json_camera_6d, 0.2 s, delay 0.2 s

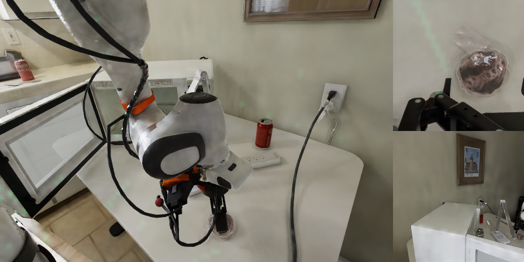R 63 228 536, 17 85 50, -4 -50 86, 88. Camera 519, -5 -86 -50
{"arm": {"position": [0.063, 0.228, 0.536], "rotation": [-0.985, 0.167, 0.053, -0.039, -0.503, 0.863], "gripper": 0.088}}

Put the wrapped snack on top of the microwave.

{"arm": {"position": [0.073, 0.259, 0.554], "rotation": [-0.984, 0.174, 0.044, -0.051, -0.505, 0.862], "gripper": 0.089}}
